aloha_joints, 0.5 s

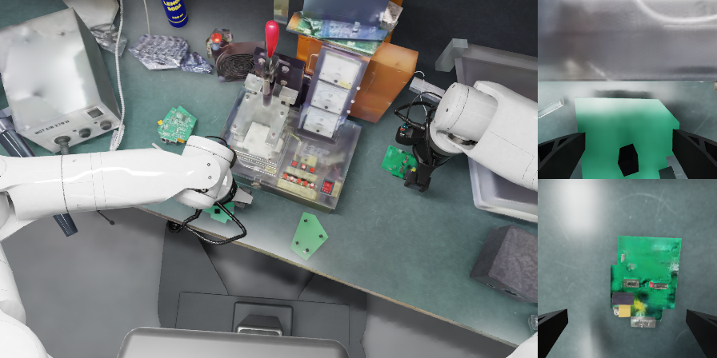R joints -1 -35 -36 -83 36 34 43, 413 -325 65, 1 2 -100, 95 -30 0, 89. L joints 30 -49 9 -108 -129 27 64, 322 97 36, 12 -3 -99, -28 -96 0, 72. Camera 112 -17 884, 29 2 -96, 7 -100 0
[0.515, -0.855, 0.159, -1.876, -2.256, 0.479, 1.122, 0.81, -0.023, -0.617, -0.634, -1.449, 0.622, 0.590, 0.755, 0.99]

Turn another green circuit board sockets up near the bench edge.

[0.518, -0.858, 0.162, -1.872, -2.254, 0.479, 1.120, 0.65, -0.028, -0.621, -0.636, -1.448, 0.622, 0.591, 0.754, 0.95]
